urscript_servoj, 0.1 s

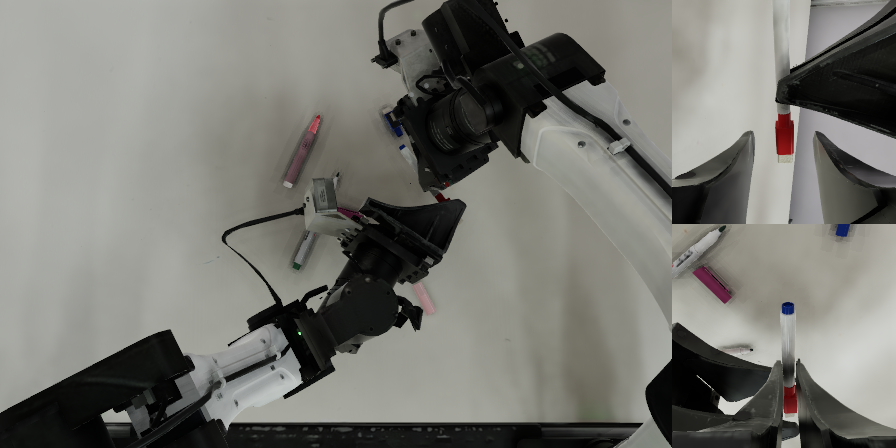R joints 26 114 91 -56 -15 -6, 335 -100 83, 8 32 -94, 56 -80 -22, 8. L joints -62 119 47 56 -30 -90, 290 -116 74, 84 -49 -23, 12 -24 96, 41. Camera 151 5 752, 19 0 -98, 0 -100 0
servoj([0.4553, 1.9878, 1.5966, -0.9821, -0.2541, -0.1074]) # right
rq_move(231) # right
servoj([-1.0757, 2.0819, 0.8175, 0.9804, -0.5216, -1.5714]) # left
rq_move(130) # left

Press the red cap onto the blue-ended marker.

servoj([0.4553, 1.9878, 1.5966, -0.9822, -0.2526, -0.1074]) # right
rq_move(255) # right
servoj([-1.0694, 2.0825, 0.8188, 0.9785, -0.5320, -1.5746]) # left
rq_move(129) # left
